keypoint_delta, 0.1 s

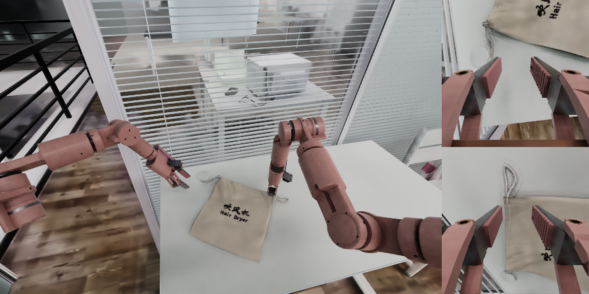R 196 612 539, 10 96 26, -31 28 -91, 40. L -137 607 575, 48 85 19, 1 21 -98, 40. Base. Camera 716, 0 61 79, 100 0 0

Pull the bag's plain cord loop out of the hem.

R501503501501499499501499499 L500500500500500500501500500 B500500500
